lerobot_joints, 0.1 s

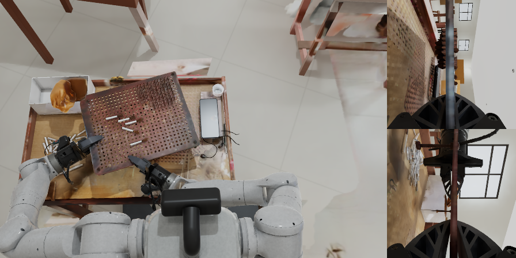R joints -58 -68 -7 -97 -49 32 -19, 305 213 130, 55 83 2, 0 -3 100, 6. L joints 92 -24 -61 -65 -105 49 -67, 380 332 133, 54 -84 -4, 1 -4 100, 6. Camera -49 -5 1299, 36 0 -93, -2 -100 0
{"right_j1.pos": -58.0, "right_j2.pos": -68.4, "right_j3.pos": -7.3, "right_j4.pos": -97.1, "right_j5.pos": -49.4, "right_j6.pos": 31.7, "right_j7.pos": -19.2, "right_grip.pos": 6, "left_j1.pos": 91.7, "left_j2.pos": -23.7, "left_j3.pos": -60.7, "left_j4.pos": -65.2, "left_j5.pos": -104.7, "left_j6.pos": 48.8, "left_j7.pos": -67.2, "left_grip.pos": 7}

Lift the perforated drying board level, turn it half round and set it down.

{"right_j1.pos": -60.0, "right_j2.pos": -72.6, "right_j3.pos": -7.5, "right_j4.pos": -95.7, "right_j5.pos": -50.3, "right_j6.pos": 36.5, "right_j7.pos": -18.0, "right_grip.pos": 0, "left_j1.pos": 86.9, "left_j2.pos": -26.2, "left_j3.pos": -60.2, "left_j4.pos": -61.5, "left_j5.pos": -102.7, "left_j6.pos": 51.5, "left_j7.pos": -67.8, "left_grip.pos": 0}
